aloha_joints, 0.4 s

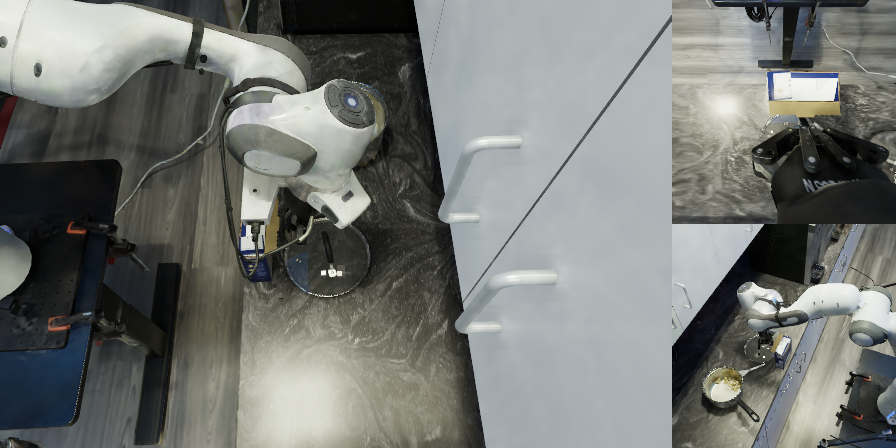R joints 4 32 -9 -87 4 102 -4, 616 -32 111, -31 2 -95, 5 100 0, 0. Camera 675 -422 880, 3 45 -89, 100 -7 0
[0.069, 0.563, -0.153, -1.521, 0.076, 1.776, -0.072, 0.00]

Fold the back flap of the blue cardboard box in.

[0.079, 0.475, -0.158, -1.594, 0.059, 1.764, -0.068, 0.00]
